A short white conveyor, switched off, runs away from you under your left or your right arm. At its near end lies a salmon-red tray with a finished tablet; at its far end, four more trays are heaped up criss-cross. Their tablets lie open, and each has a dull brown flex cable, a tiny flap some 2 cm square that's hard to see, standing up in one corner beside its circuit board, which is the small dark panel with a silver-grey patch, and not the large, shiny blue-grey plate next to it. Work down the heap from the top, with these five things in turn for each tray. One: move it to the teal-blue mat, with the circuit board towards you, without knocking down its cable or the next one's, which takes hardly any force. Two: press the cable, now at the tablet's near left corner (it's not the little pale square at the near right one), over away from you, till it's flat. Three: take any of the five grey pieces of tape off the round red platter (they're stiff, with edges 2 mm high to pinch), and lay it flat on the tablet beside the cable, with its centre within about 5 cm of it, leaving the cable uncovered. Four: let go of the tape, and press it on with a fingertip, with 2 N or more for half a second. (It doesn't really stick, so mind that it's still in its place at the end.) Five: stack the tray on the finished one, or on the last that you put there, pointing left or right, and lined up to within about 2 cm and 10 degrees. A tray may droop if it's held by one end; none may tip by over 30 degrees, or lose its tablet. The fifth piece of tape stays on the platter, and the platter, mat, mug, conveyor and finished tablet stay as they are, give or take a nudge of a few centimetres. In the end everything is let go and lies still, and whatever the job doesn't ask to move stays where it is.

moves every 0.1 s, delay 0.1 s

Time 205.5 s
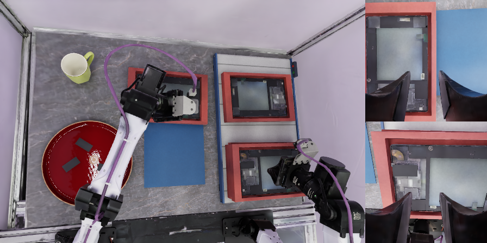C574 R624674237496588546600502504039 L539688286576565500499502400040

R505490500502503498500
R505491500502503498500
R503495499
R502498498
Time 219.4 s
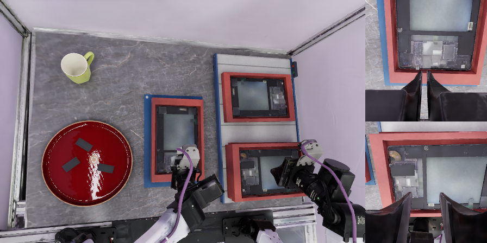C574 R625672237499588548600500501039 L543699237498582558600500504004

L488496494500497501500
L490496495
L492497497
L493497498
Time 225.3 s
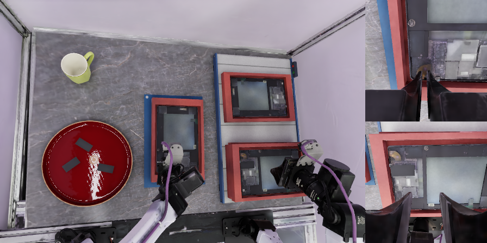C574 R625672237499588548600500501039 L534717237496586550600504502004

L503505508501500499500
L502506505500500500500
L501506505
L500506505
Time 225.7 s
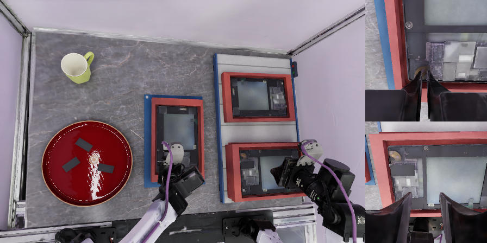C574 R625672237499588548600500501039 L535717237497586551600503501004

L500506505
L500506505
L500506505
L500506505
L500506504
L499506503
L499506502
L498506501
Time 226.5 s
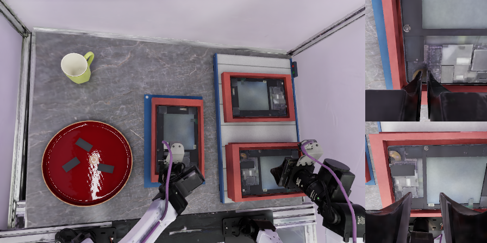C574 R625672237499588548600500501039 L535717238498586552600502501004

L497505500
L497505500
L497505500
L498503501
L499500502500500501500
L500490504501500500500
L500479505502499499500
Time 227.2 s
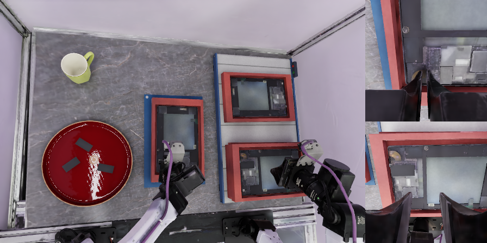C574 R625672237499588548600500501039 L536717239498585552600502501004

L498466505502498498500
L496454506502496497500
L488453504501491495540
L480456501499486494540
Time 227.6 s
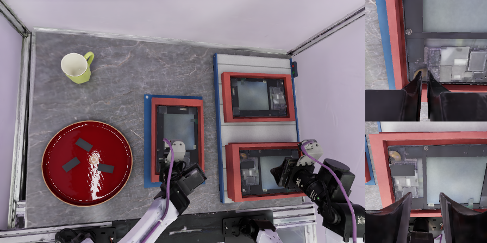C574 R625672237499588548600500501039 L535713240497586551600503503010

L470468498496480493528
L465478497494477492500
L463486495493475491500
L462490493492474490500
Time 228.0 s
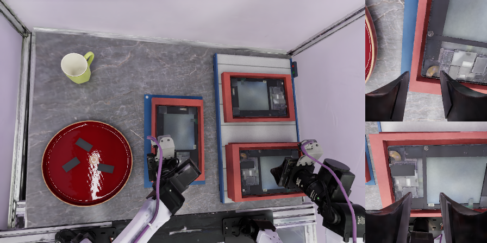C574 R625672237499588548600500501039 L527707241492588547598498520044

L460494490491473491500
L460496489491473491500
L461496488491473492500
L462497487491474492500
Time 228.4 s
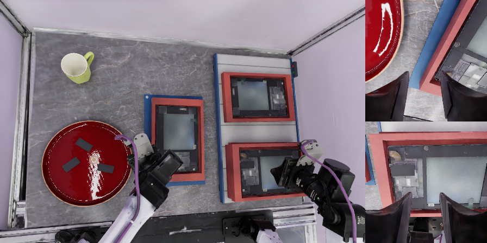C574 R625672237499588548600500501039 L516707241488592537589494545044

L463496488491474491500
L463497488491474491500
L463497487490474491500
L464496487490474492500
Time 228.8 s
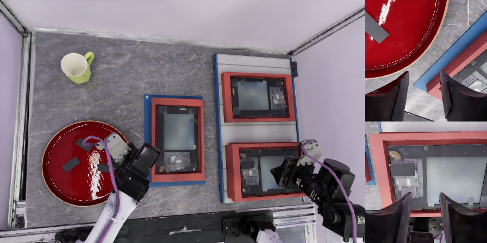C574 R625672237499588548600500501039 L504708240486596525573492568044

L465497486490474492500
L466497485490475492500
L478496485493482494500
L480496485493484494500
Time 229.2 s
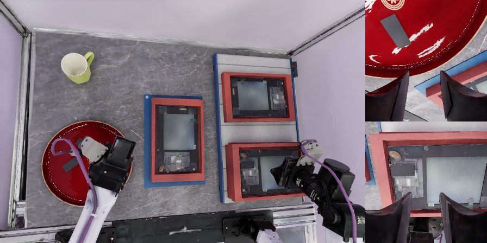C574 R625672237499588548600500501039 L493708240488598514552494585044

L484495487494485494500
L481496487494485495500
L485495488495488496500
L489495487495490497500
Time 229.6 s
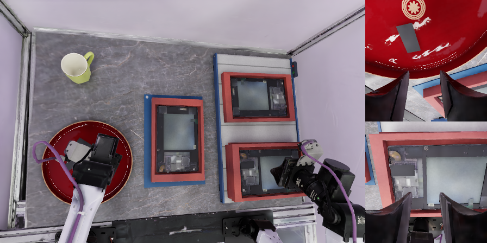C574 R625672237499588548600500501039 L487709239492599508539496592044

L491495487496491497500
L490496488496491497500
L490496488496491497500
L491496488496492497500
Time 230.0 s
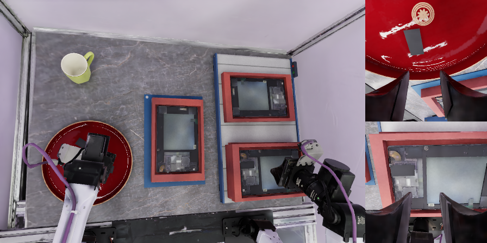C574 R625672237499588548600500501039 L484709239494600504531498595044

L492496488496493498500
L492496488496493498500
L495496488496495498500
L497496488497496499500
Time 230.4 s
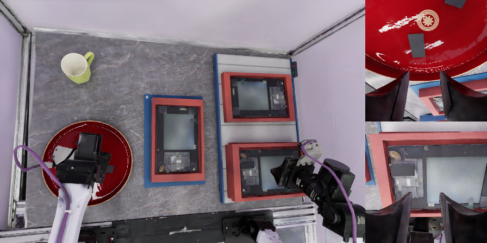C574 R625672237499588548600500501039 L481709238495600503525499597044

L500496488497497499500
L500496489497498499500
L500496489497498499500
L500497489497498500500
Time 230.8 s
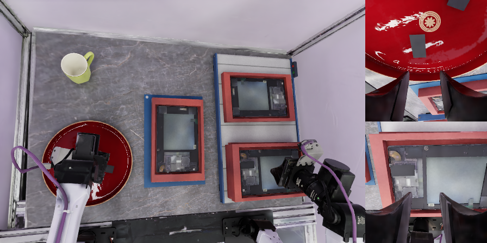C574 R625672237499588548600500501039 L481709238496600502524499597044

L500497491
L500497493
L500497496
L500498498
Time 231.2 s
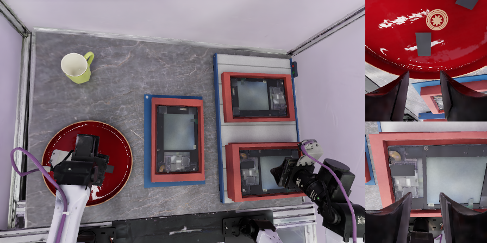C574 R625672237499588548600500501039 L481708236496600499522502598044

hold
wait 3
L500504501
L500508501
L501517502501499500500
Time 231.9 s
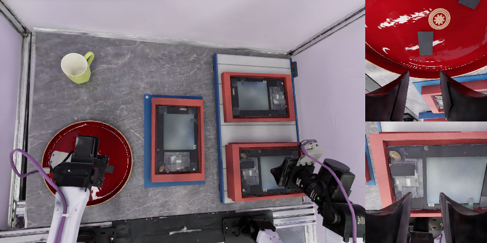C574 R625672237499588548600500501039 L481708235496600498522502598044

L501524504
L501529507502498500500
L501528509503498500500
L501524511503498500500
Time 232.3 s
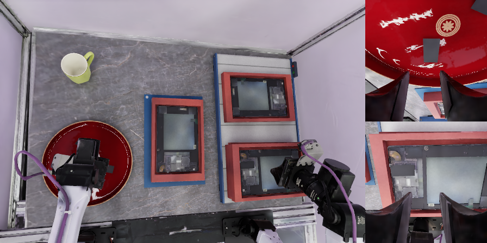C574 R625672237499588548600500501039 L481714233496600497521504598044

L501521510503499500500
L501518510
L501516508
L500513507
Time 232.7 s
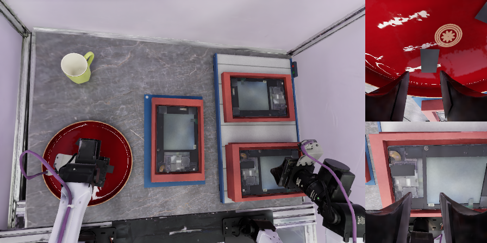C574 R625672237499588548600500501039 L481720234496600498520503598044

L500512506
L499512505500500501500
L499513504
L499512503
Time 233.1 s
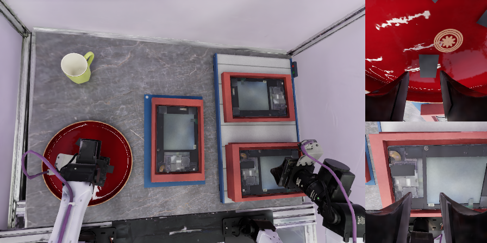C574 R625672237499588548600500501039 L481722234496600499519502598044

L499511503
L499508503
L499506504
L499506504
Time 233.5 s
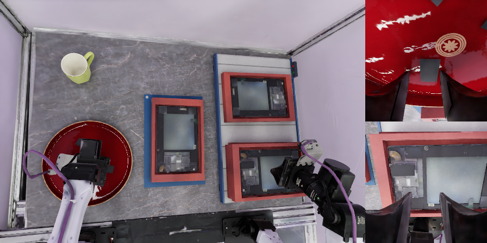C574 R625672237499588548600500501039 L481724233496600498519503598044

L499506504
L499506504
L499505503
L499505503499500501474
L499505503499500501474
L498505501499500501482
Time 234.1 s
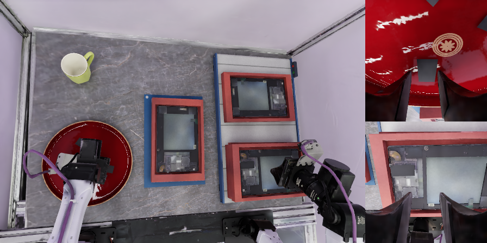C574 R625672237499588548600500501039 L481724235497600500519501598030

L497505497497500502495
L497505497497500502495
L497505497497500502494
L497505497497500502504
L497505497497500502500
L497505497497500502500
L497505497497500502500
L497505497497500502500
L497505497497500502500
L497505497497500502500
L497505497497500502500
L498503498498500501500
L498500500499500501500
L499490503500500500500
L500480505502500500500
L501463506
L503448508504501499500
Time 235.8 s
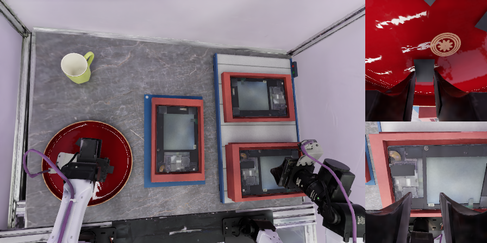C574 R625672237499588548600500501039 L481723235497600499519502598024

L509442508505505499500
L515445502504509499500
L525462497500516500500
L533475494499521500500
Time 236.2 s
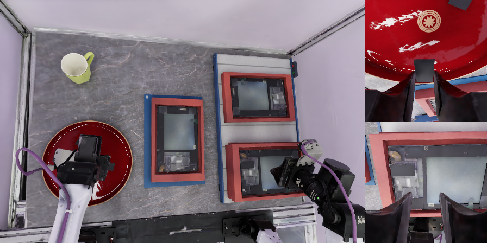C574 R625672237499588548600500501039 L483710238497600503522497597024

L538485496499526500500
L540491498499528501500
L541493501500529500500
L542492503501529500500
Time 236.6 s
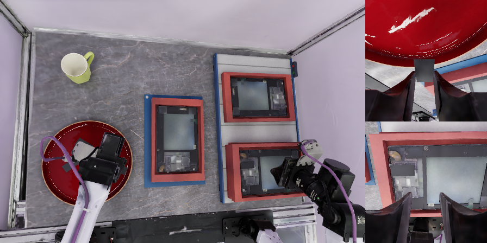C574 R625672237499588548600500501039 L495707236497600501545500589024

L541491504502529500500
L542491504502530500500
L541492504502530500500
L541492504501530500500
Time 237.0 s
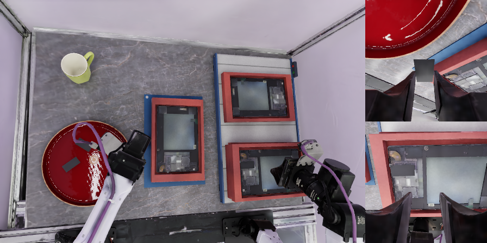C574 R625672237499588548600500501039 L508708237497600501568501573024

L540492504501530500500
L540491504501530500500
L540491502502531500500
L540491501501531500500
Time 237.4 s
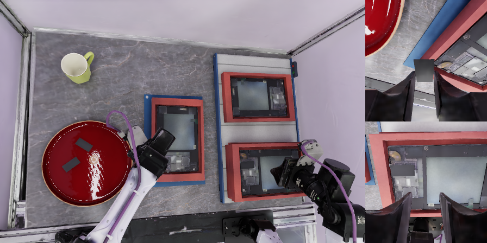C574 R625672237499588548600500501039 L521708238497600502586501551024

L527491501501523500500
L525492502501521500500
L521492501501519500500
L524491502501520499500
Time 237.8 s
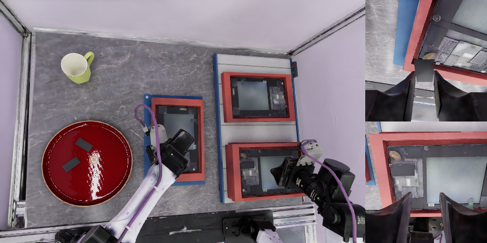C574 R625672237499588548600500501039 L531709238497600502595502531024

L519491501501516499500
L516491500501514499500
L513490501501512499500
L514490502501512499500
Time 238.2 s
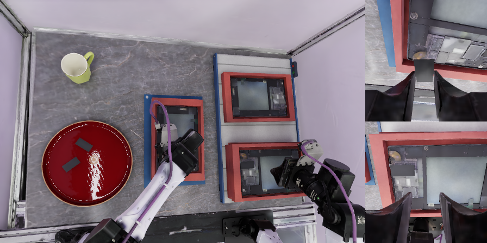C574 R625672237499588548600500501039 L536709238497600502598502518024

L515491501501511499500
L514492500501511499500
L510492500501509499500
L510491501501508499500
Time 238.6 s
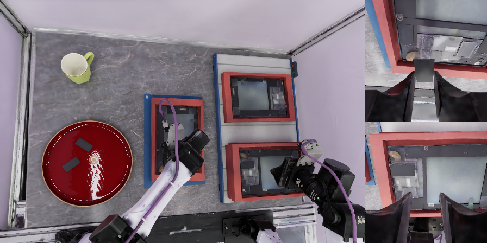C574 R625672237499588548600500501039 L539709239497600502599503510024

L511491501501508498500
L511490502502508498500
L509491501501506498500
L506491500501505498500
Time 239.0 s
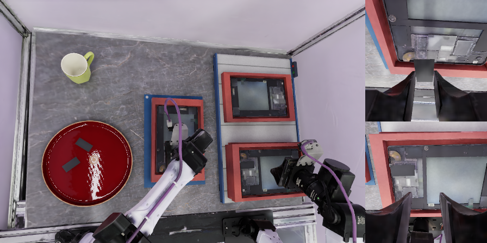C574 R625672237499588548600500501039 L541709239497600502600503505024

L505491501501504498500
L505491501501503498500
L505491501501503498500
L505492501501503498500
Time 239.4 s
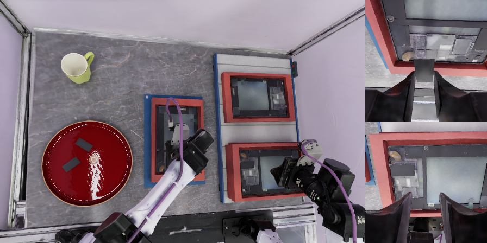C574 R625672237499588548600500501039 L541708239497600502600502504024

L503495500
L501498499
L501499499
hold
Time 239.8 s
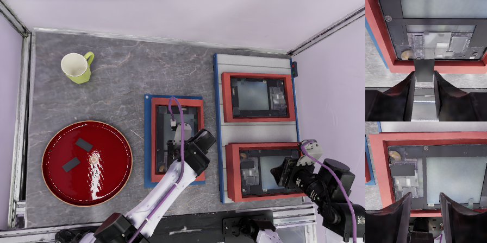C574 R625672237499588548600500501039 L542707239498600503600502501024

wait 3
L500502500
L500506500
L499514500
L498523500
L497529499
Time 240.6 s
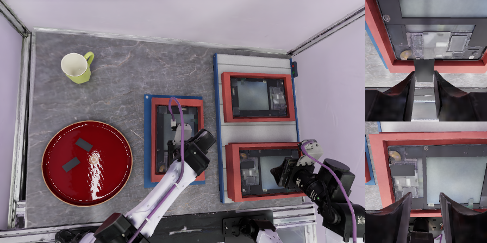C574 R625672237499588548600500501039 L542708239499600503600501501024

L498530500
L500527501
L500526502
L499522501
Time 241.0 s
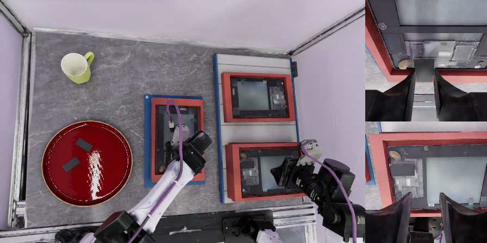C574 R625672237499588548600500501039 L542714239499600503600501501024

L498519501
L498515500
L497513499
L496512498
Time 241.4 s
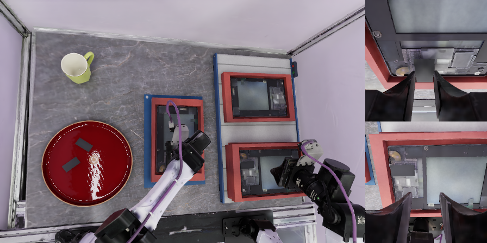C574 R625672237499588548600500501039 L543717239500600504600500501024

L495512498
L495511497499500502514
L495511498499500502511
L495509498499500502509
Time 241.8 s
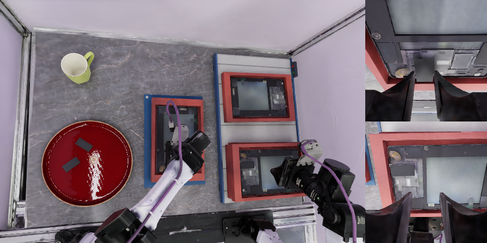C574 R625672237499588548600500501039 L543718239500600503600500501031

L497506500
L499503501
L499502501
L499498500
L499494501
L499485501
L500475501
L507471504502500498500
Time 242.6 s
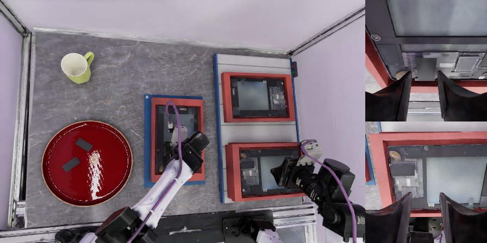C574 R625672237499588548600500501039 L542719238499600502600501501036

L514469507503500496500
L519479508503500495500
L522488507503500494500
L518494503502500495500
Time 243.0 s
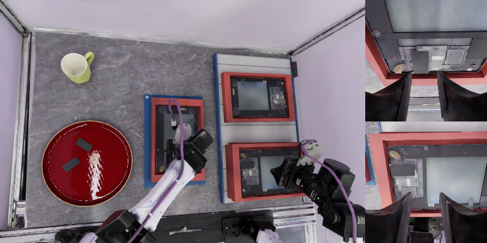C574 R625672237499588548600500501039 L545713241502600505600498500036

L513502501501499497500
L511503502501499497500
L509505502501498497500
L507507501
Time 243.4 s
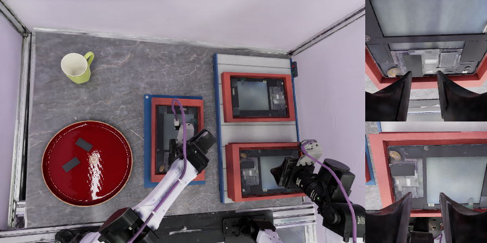C574 R625672237499588548600500501039 L547715241503600506600497499036

L505507499
L504507499
L504506499500498499500
L504505499
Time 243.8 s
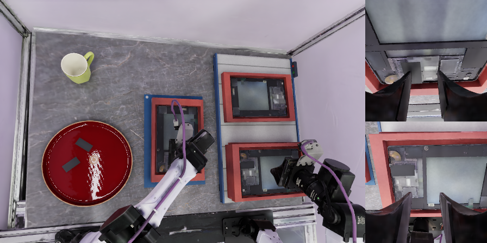C574 R625672237499588548600500501039 L547718241503600506600497499036

L503506498499498500500
L503506499
L503506499
L503506499
L503506499
L503506499
L503506499
L503506499
L503506499
L503506499
L503506499
L503506499
L503506499
L503506499
L503506499
L503506499
L503506499
L503506499
L503506499
L503503500500499499500
L503501501
L502491503501499499500
L501480504502499499500
R497501501 L496470506503497499500
R494502501 L491459508503495499500
R487504501 L480459509503492499509
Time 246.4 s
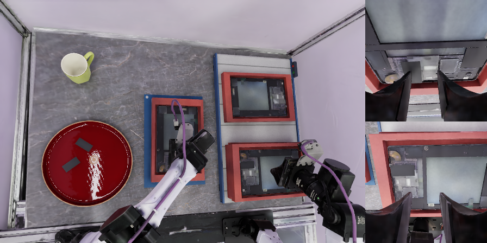C574 R625672237499588548600500501039 L547718241503600506600497499036

R480505501 L470459511503488498509
R470508502501501500500 L458464514503484498507
R465510502 L450469513503482498500
R462511503503504500500 L449476510502482499500
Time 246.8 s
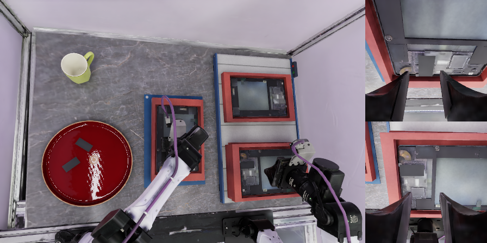C574 R618673237498588547600500505039 L539713244502600505600498509044

R462510504503505500500 L452480510502483499500
R462510505504506500500 L454482511503483499500
R462510506504507500500 L455482512504483498500
R461512506503507499500 L455482513504483498500
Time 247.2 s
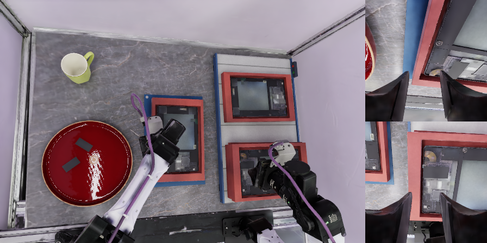C574 R604676237496587549600501507039 L524712245499600502597500525044

R461513507502508499500 L455481513504483498500
R461513507503508499500 L456482514504483498500
R462511508503508499500 L455483512504483499500
R461509508505507500500 L455484511504484499500
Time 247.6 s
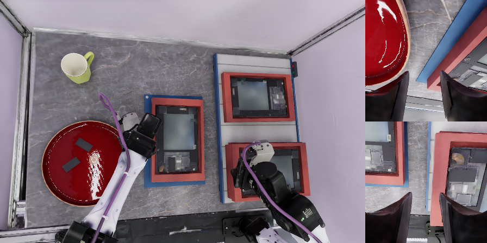C574 R591680236497588548600500506039 L509712248498600502591501541044

R460507509505507500500 L455484511504484499500
R458503511506506501500 L455484511504484499500
R457501512507506501500 L455484511504484499500
R457500512507506501500 L455484510503484499500
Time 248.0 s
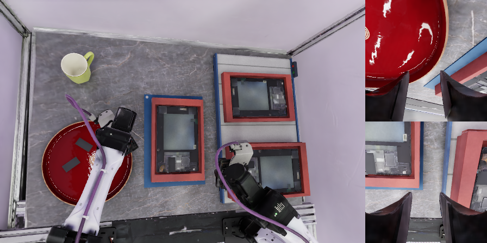C574 R578685236499588548600498505039 L496712251498600500583502556044

R457501510507505501500 L455484510503485500500
R457501510507505501500 L455484509503485500500
R457502510507505501500 L455484509503485500500
R457502510506505501500 L455485509503485500500
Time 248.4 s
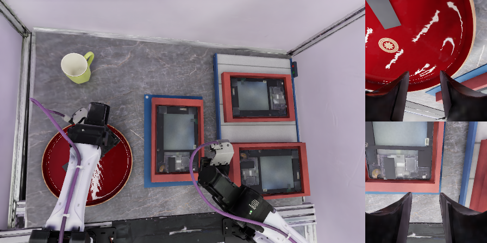C574 R564688237500587550600498504039 L482712254498600500572502570044

R456502509506505501500 L454485509503486500500
R457503509506504501500 L458485509502487500500
R459503507506504501500 L463485510502489500500
R472501506505503500500 L476485509502493500500
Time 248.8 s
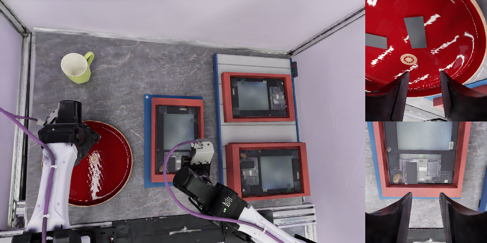C574 R550691238499586551600499503039 L468711255497600500559502580044

R475499506505504500500 L485487506501496500500
R479498506505503500500 L491488503
R478498506505503499500 L492487503501498500500
R484500503504502498500 L491487503
